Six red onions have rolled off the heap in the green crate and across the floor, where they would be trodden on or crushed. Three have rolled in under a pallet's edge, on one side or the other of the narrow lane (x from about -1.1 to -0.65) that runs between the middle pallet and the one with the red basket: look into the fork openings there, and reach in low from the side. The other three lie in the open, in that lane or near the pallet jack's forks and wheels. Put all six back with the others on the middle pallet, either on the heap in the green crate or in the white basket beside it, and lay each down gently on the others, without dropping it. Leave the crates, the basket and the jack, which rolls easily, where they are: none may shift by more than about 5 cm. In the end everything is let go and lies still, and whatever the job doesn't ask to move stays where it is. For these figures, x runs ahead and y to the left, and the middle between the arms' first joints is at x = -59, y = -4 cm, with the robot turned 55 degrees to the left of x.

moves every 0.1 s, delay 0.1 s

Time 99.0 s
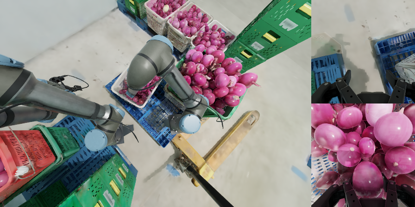C578 R459755353500600500570500428065 L333708316487597522587500549087

R500504500
R501504500
R501504500
R500503500
R500503500
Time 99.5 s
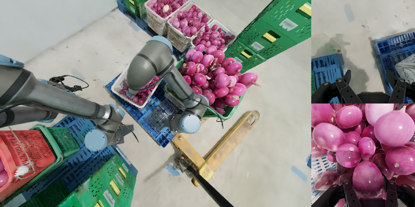C578 R459757353500600500570500428065 L333708316487597522587500549087

R500503500
R500503500
R500503500
R500503500
R501503500
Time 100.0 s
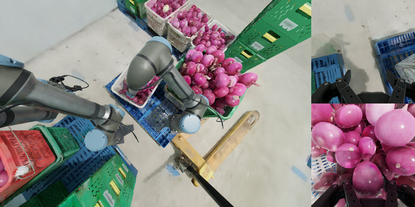C578 R459758353500600500570500428065 L333708316487597522587500549087

R500503500
R500502500
R500502500
R501502500
R501503500
R500503500
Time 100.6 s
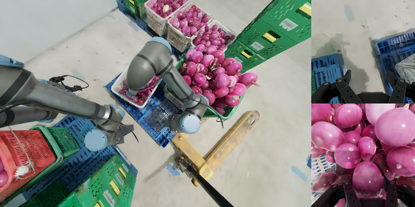C578 R459759353500600500570500428065 L333708316487597522587500549087

R500503500
R500502500
hold
R500502500
R500502500
R500503500
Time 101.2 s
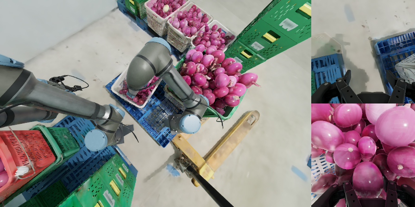C578 R459760353500600500570500428065 L333708316487597522587500549087

hold
R500502500
R500502500
R500502500
R500502500
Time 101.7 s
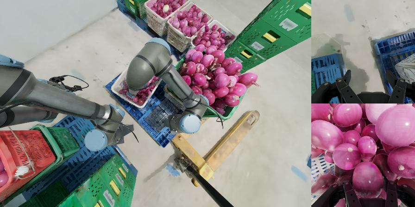C578 R459761353500600500570500428065 L333708316487597522587500549087

R500502500
R500502500
R500502500
R500502500
R500502500
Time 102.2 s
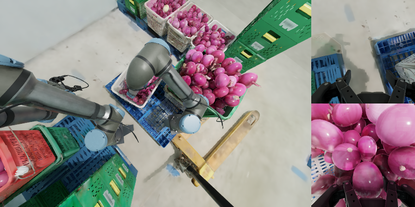C578 R459761353500600500570500428065 L333708316487597522587500549087

R500502500
R500502500
R500502500
R500502500
R500502500
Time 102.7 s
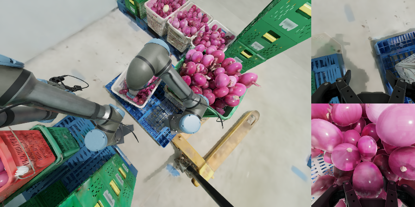C578 R459762353500600500570500428065 L333708316487597522587500549087

R500503500
R500502500
R500502500
R500502500
R500502500
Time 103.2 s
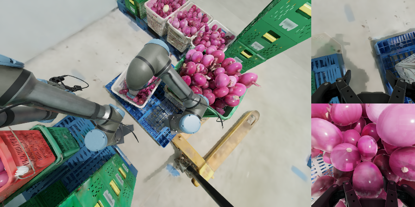C578 R459763353500600500570500428065 L333708316487597522587500549087

R500502500
R500502500
R500502500
R500502500
R501502500
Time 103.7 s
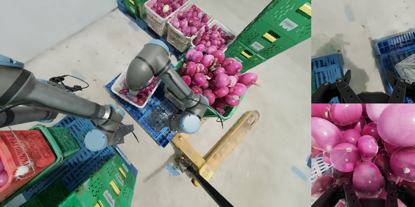C578 R458764353500600500570500428065 L333708316487597522587500549087

R500500500
hold
hold
hold
hold
R500499500
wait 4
R499497501500500500514
R498496502500500500513
R499488501500500500513
